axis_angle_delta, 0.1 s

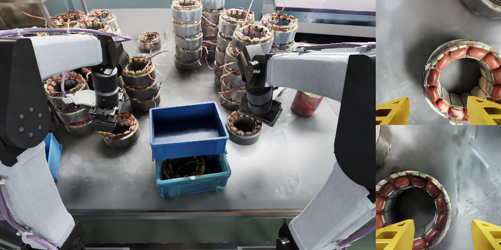R 363 -233 112, 34 -33 -88, -64 -77 4, 47. L 350 220 106, 2 22 -98, 100 -3 2, 49. Camera -77 -14 556, 68 0 -74, -1 -100 -1

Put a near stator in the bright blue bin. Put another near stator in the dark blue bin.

right position: 0.5 -0.8 -1.3; rotation: 0.42 -0.48 -0.77 3.3; gripper: 4.8
left position: -0.8 0.1 -0.6; rotation: 0.82 0.47 -0.33 3.0; gripper: 4.9
